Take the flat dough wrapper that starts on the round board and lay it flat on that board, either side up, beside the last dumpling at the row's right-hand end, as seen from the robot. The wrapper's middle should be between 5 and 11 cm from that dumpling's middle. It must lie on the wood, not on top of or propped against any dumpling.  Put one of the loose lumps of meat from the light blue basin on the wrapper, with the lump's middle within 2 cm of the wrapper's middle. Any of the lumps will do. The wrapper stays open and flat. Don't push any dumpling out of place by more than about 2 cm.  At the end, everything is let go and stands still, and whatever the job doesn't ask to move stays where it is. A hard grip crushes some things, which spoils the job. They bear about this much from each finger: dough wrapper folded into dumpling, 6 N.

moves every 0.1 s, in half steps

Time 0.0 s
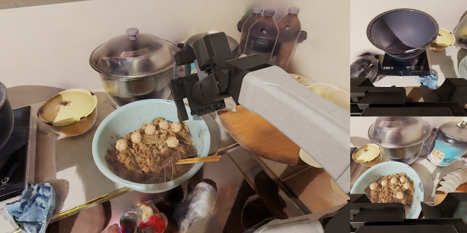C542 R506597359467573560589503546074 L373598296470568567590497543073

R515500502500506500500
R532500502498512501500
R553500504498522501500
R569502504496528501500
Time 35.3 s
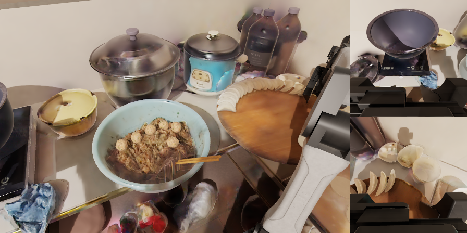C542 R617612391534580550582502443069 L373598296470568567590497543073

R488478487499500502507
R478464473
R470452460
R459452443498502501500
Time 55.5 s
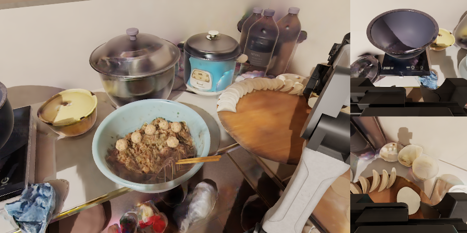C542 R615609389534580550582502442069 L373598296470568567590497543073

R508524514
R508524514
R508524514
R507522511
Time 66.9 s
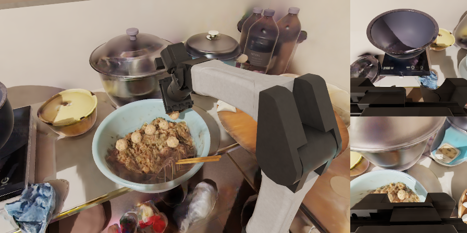C542 R494612380477578558594502535030 L373598296470568567590497543073

R598392488495524497500
R625396487493530498500
R632396482496532499500
R622414477496530499500
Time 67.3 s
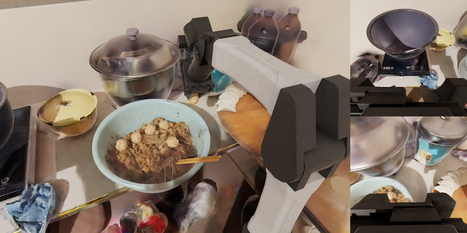C542 R511599384487579560598502519030 L373598296470568567590497543073

R610436470498526499500
R599454469496522499500
R566464469498514499500
R568466475500512500500
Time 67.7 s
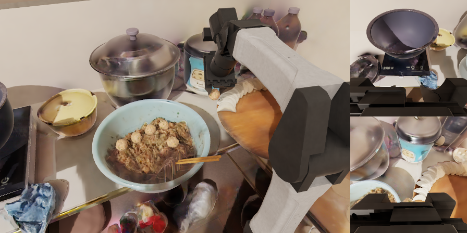C542 R525596384495581558600501507030 L373598296470568567590497543073

R572464476502512501500
R589464478504516501500
R570466477504512501500
R564472476502512501500
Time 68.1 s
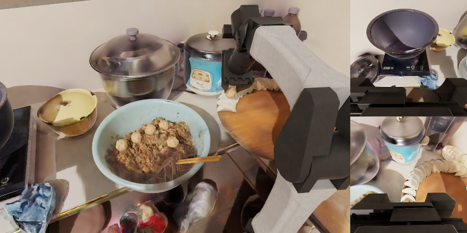C542 R537594385500580560600501498030 L373598296470568567590497543073

R566478476501512502500
R580480476501514502500
R566480476500512500500
R562480475500510500500
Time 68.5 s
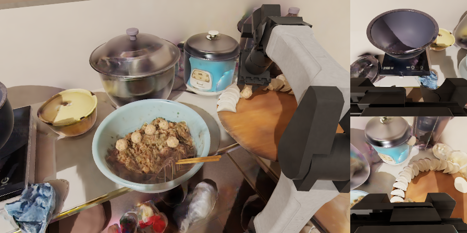C542 R550594385506580559599501489031 L373598296470568567590497543073

R562480477500510500500
R577480479501514502500
R563480479502512499500
R562480483502512499500
